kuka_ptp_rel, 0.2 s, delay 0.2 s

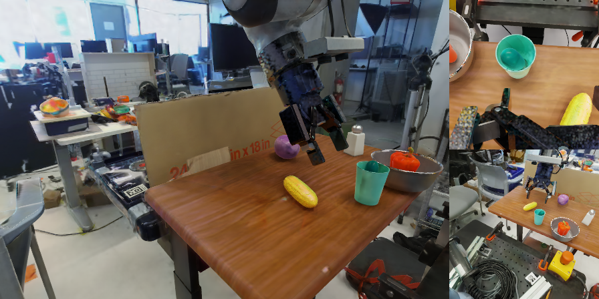R joints 31 39 -30 -99 14 99 -14, 504 36 81, -55 -9 -83, -15 99 -1, 88. Camera 275 431 253, 76 -55 -35, -59 -81 -1

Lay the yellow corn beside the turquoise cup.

PTP_REL {A1 2.17, A2 -2.90, A3 -0.68, A4 -5.73, A5 2.26, A6 9.26, A7 4.00}
